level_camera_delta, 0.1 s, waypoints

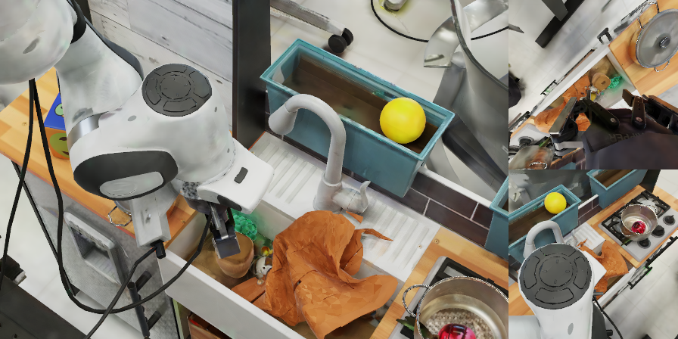R -46 888 551, 10 99 13, -27 -10 96, 75. Camera 941, 0 81 59, 100 0 0

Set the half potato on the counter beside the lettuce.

R500501501500500499499
